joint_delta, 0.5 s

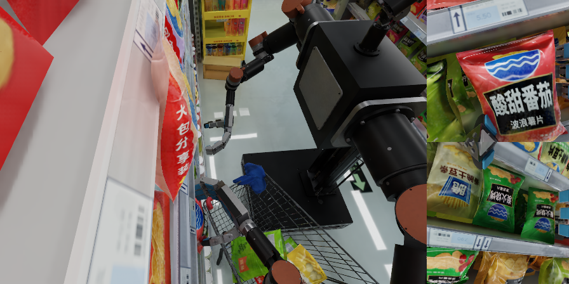R joints 130 -68 -141 -72 -64 -46 10, 456 -186 -380, 99 -10 -9, -13 -93 -33, 139, tips -101 -35 149, -161 -197 129, -134 -218 126, -104 -235 124. L joints -140 -31 -22 101 -133 -27 -25, 513 353 -143, 92 36 -17, 39 -90 21, 104, tips -103 42 146, -136 173 142, -104 183 141, -70 191 140. Camera 484 542 583, -5 -56 -83, -100 9 0

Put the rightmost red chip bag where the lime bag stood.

R500500500500500500500501t500499500m500500500r500500500 L454479553487518545451499t500499500i500500500r500501500
